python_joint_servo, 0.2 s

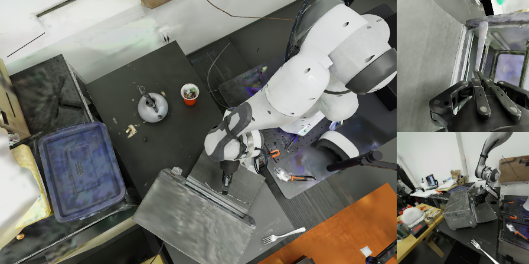R joints -6 7 12 -155 116 145 -65, 418 131 122, 42 60 -68, 48 49 73, 5. Camera 537 122 1187, -13 -23 -97, -87 50 0
arm.servo_j([-0.105, 0.125, 0.206, -2.712, 2.019, 2.526, -1.131])
arm.gripper.move(0.005)

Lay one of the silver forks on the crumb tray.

arm.servo_j([-0.122, 0.195, 0.186, -2.677, 2.147, 2.445, -1.239])
arm.gripper.move(0.000)
